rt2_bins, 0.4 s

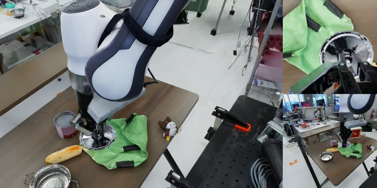R 581 151 94, 2 0 -100, 10 100 0, 18. Camera 208 438 610, 47 -60 -64, -79 -61 0

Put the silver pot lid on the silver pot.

0 132 151 128 128 128 130 255
